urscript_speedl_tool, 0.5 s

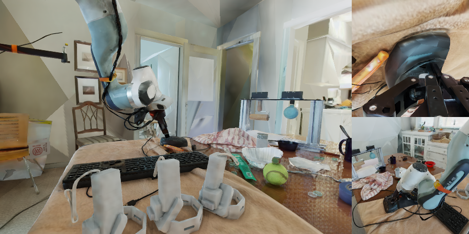R -39 165 835, 30 86 42, -23 -37 90, 0. Camera 233, 0 9 100, 100 -3 0

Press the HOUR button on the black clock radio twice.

speedl(in_tool([-0.010, 0.016, -0.042, 0.00, 0.01, 0.01]), a=5)
rq_move(255)
